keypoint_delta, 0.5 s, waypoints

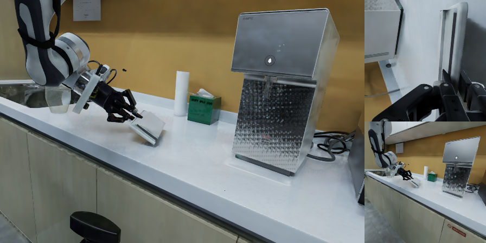R -131 204 724, 87 49 -4, -49 87 7, 11. Camera 268, 3 27 96, 100 -9 0

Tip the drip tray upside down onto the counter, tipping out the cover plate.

R498511512492515501502495498
